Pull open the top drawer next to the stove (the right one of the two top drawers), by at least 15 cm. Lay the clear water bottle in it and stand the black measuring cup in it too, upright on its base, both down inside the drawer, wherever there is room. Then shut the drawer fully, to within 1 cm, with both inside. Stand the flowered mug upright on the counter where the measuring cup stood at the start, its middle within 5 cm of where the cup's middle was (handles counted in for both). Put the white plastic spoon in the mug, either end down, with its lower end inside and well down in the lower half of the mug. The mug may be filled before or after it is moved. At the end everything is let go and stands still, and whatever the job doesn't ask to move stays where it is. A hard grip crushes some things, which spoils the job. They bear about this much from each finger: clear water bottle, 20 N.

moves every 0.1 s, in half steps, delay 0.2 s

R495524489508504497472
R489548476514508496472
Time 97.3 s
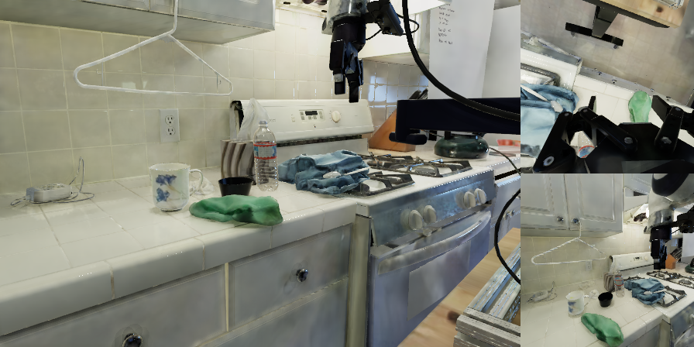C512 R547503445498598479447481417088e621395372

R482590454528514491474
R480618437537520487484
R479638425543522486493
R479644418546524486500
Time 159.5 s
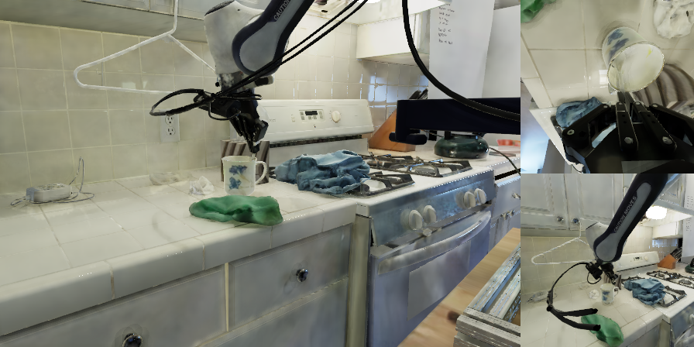C512 R496532479520590538434484573009e570415396

R493504500500498500513
R493486493
R492464488
R493426476
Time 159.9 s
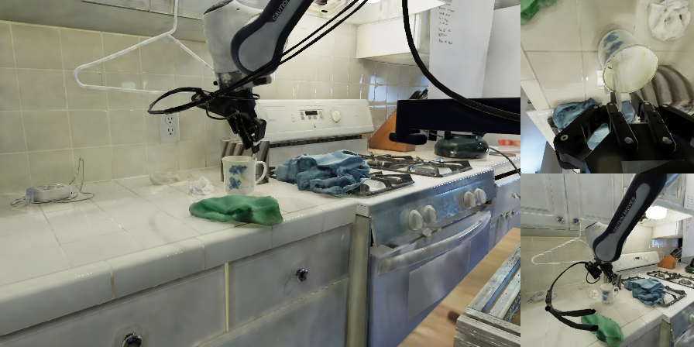C512 R495532479518590539433483572031e569415396

R501396461
R520388439
R537392422
R548416425494500499500
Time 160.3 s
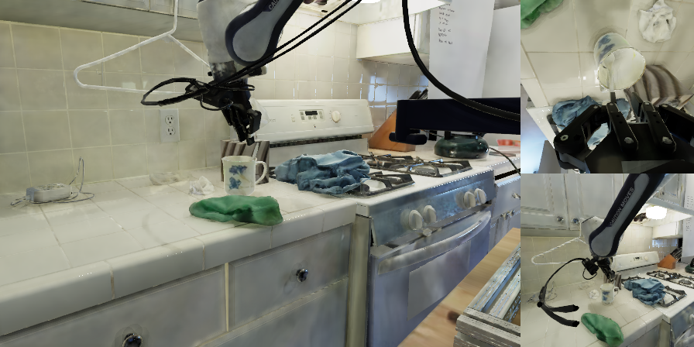C512 R491525478518590541433481572031e571413394

R556442429493500497500
R554464445493500497500
R548478456
R538488467
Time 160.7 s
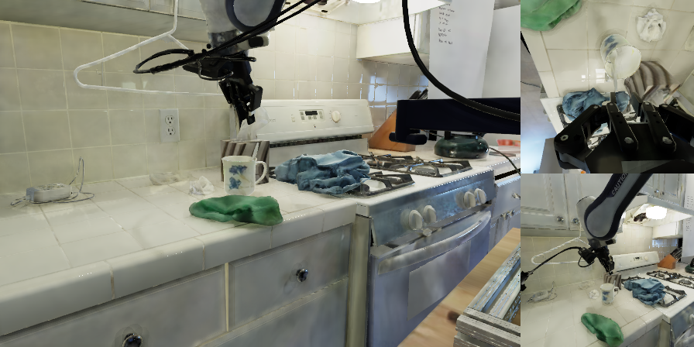C512 R493512469517590540432481571031e578407389

R534492475
R529494478
R528492481
R526492481
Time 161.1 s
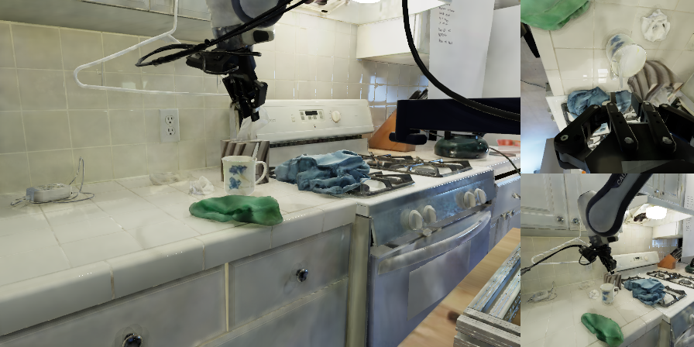C512 R495511467517590539432482571031e580406388

R526490481
R522490483
R516492487
R509496492
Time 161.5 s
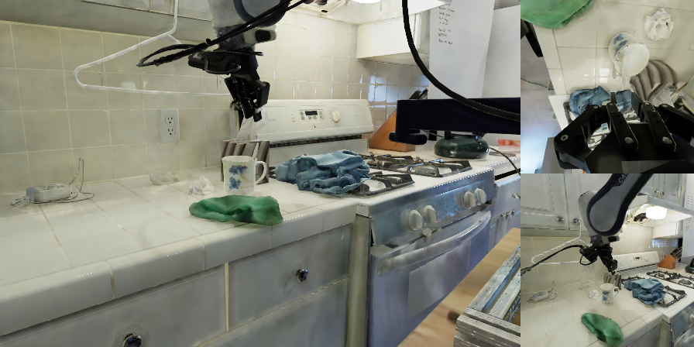C512 R497511466518590539432483572031e581405388

R502500496
hold
R497504502
R496502505
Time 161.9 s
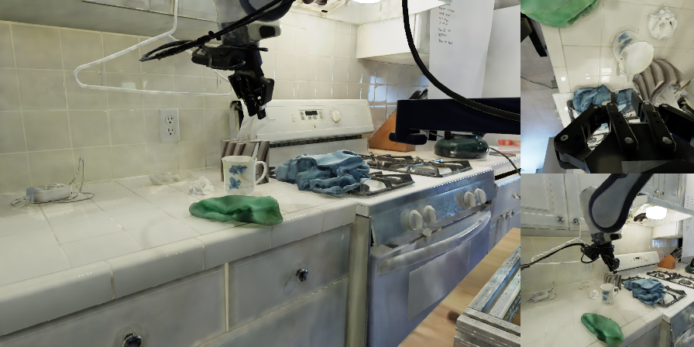C512 R499510465518591538432483572031e584404387

R496502505
R496502505
R496502505
R496502505
R496502505
R496502505
R496502505
R495502503
R495502503
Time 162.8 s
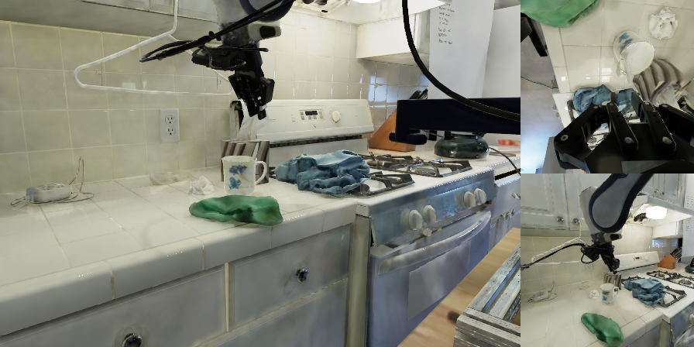C512 R499510465518591538432484572031e584404387

R495500503
R497500502
hold
hold
hold
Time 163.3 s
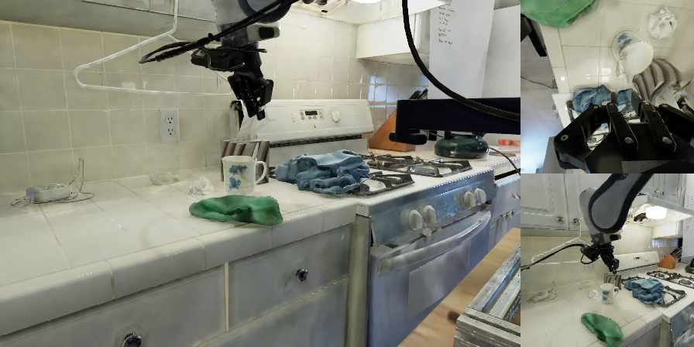C512 R498510465518591538432483572031e583404387

hold
hold
hold
hold
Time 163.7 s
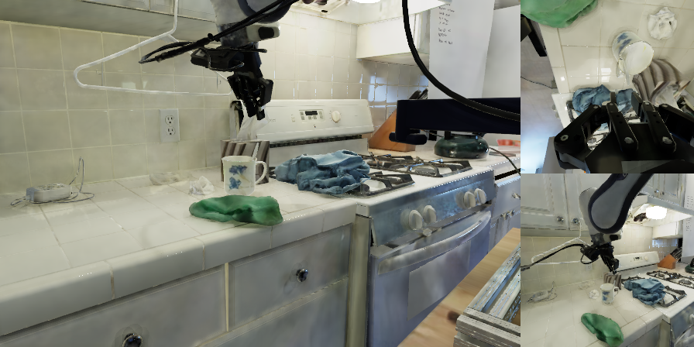C512 R498510465518591538432483572031e583404387

hold
hold
hold
hold
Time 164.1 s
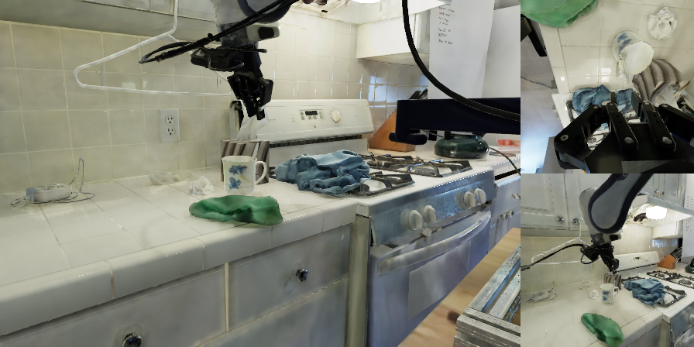C512 R498510465518591538432483572031e583404387

hold
hold
hold
hold
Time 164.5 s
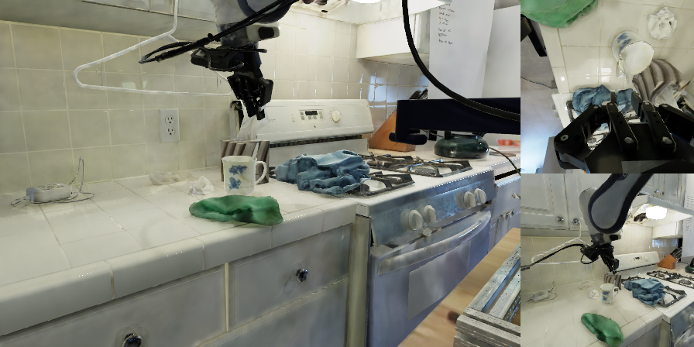C512 R498510465518591538432483572031e583404387

done
